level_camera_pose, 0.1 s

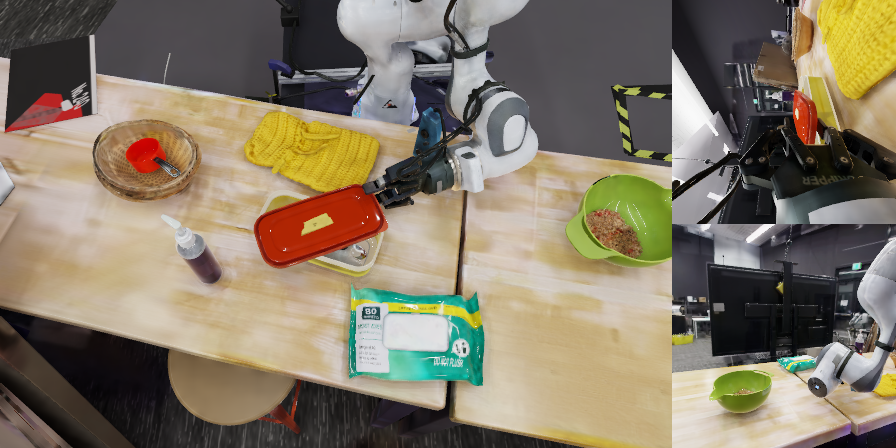R 60 735 439, -94 1 -34, 1 100 0, 50. Camera 821, 0 89 46, 100 0 0
R515684360406501466501600500050

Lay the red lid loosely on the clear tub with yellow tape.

R516684360406501466501600500050
